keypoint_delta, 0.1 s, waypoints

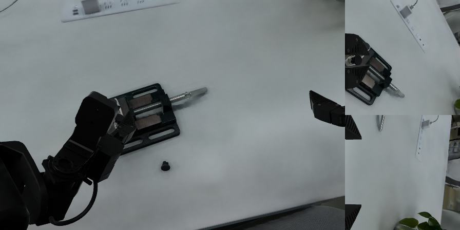R 293 633 405, -38 58 72, 88 -1 47, 108. L -100 677 354, 17 63 76, 88 25 -41, 18. Camera 780, 0 88 47, 100 0 0

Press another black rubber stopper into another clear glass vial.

L491515502501473522510480511
